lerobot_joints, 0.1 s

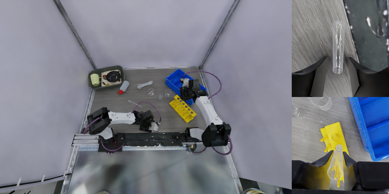R joints 3 69 56 -41 -8 -11, 291 -272 158, 57 17 -80, 29 -96 0, 19. L joints -68 90 44 -23 15 37, 84 22 17, -13 -41 -90, -95 32 -1, 40. Camera -165 6 966, 50 2 -87, -1 -100 -3
{"right_j1.pos": 2.5, "right_j2.pos": 69.2, "right_j3.pos": 55.9, "right_j4.pos": -41.1, "right_j5.pos": -8.3, "right_j6.pos": -11.0, "right_grip.pos": 22, "left_j1.pos": -68.4, "left_j2.pos": 90.5, "left_j3.pos": 44.2, "left_j4.pos": -23.0, "left_j5.pos": 15.5, "left_j6.pos": 37.4, "left_grip.pos": 46}

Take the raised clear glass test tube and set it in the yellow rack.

{"right_j1.pos": 1.5, "right_j2.pos": 67.2, "right_j3.pos": 51.6, "right_j4.pos": -34.3, "right_j5.pos": -9.5, "right_j6.pos": -11.3, "right_grip.pos": 0, "left_j1.pos": -68.4, "left_j2.pos": 90.5, "left_j3.pos": 44.2, "left_j4.pos": -23.0, "left_j5.pos": 15.5, "left_j6.pos": 37.4, "left_grip.pos": 47}
